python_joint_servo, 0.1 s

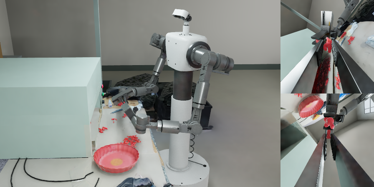R joints 116 -96 -99 -67 92 64 119, 474 63 209, 26 96 8, -86 19 46, 8. L joints -106 -80 111 -84 -106 73 143, 465 100 181, -6 -100 4, -54 0 -84, 18. Camera 953 1673 878, -33 -88 -34, -94 35 0
right.servo_j([2.017, -1.683, -1.732, -1.163, 1.603, 1.119, 2.073])
right.gripper.move(0.008)
left.servo_j([-1.852, -1.396, 1.944, -1.458, -1.846, 1.277, 2.487])
left.gripper.move(0.018)

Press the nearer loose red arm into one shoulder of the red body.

right.servo_j([2.016, -1.679, -1.738, -1.162, 1.602, 1.120, 2.071])
right.gripper.move(0.000)
left.servo_j([-1.848, -1.395, 1.944, -1.466, -1.843, 1.271, 2.481])
left.gripper.move(0.000)
